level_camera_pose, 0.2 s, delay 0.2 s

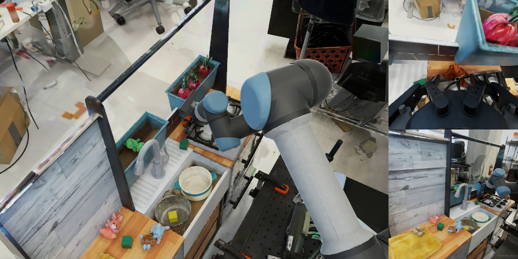R -6 1095 982, -27 84 46, 53 -27 80, 78. Camera 1269, 0 76 65, 100 0 0
R499774496473584546553473580078

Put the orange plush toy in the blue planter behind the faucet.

R498774496473584546553473580079
